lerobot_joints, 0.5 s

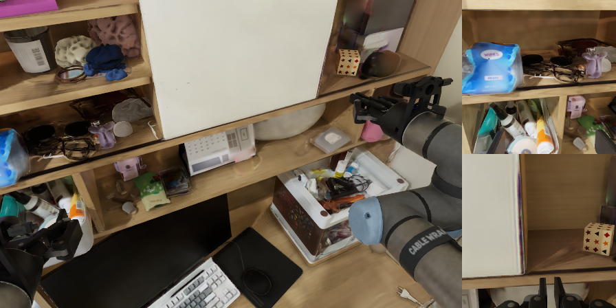R joints -101 -72 -123 5 97 -1, 497 -508 723, 98 -7 -17, -7 -100 -1, 11. L joints -80 -56 -128 -15 72 6, 460 169 703, 94 -14 -31, -15 -99 -1, 87. Camera 55 19 1109, 68 -32 -66, -43 -90 0
{"right_j1.pos": -101.1, "right_j2.pos": -72.1, "right_j3.pos": -122.6, "right_j4.pos": 4.8, "right_j5.pos": 97.4, "right_j6.pos": -1.3, "right_grip.pos": 13, "left_j1.pos": -79.6, "left_j2.pos": -56.1, "left_j3.pos": -127.8, "left_j4.pos": -15.1, "left_j5.pos": 72.4, "left_j6.pos": 6.0, "left_grip.pos": 100}

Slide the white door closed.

{"right_j1.pos": -102.4, "right_j2.pos": -71.0, "right_j3.pos": -123.6, "right_j4.pos": 4.7, "right_j5.pos": 98.6, "right_j6.pos": -1.4, "right_grip.pos": 92, "left_j1.pos": -79.6, "left_j2.pos": -56.1, "left_j3.pos": -127.8, "left_j4.pos": -15.1, "left_j5.pos": 72.4, "left_j6.pos": 6.0, "left_grip.pos": 100}
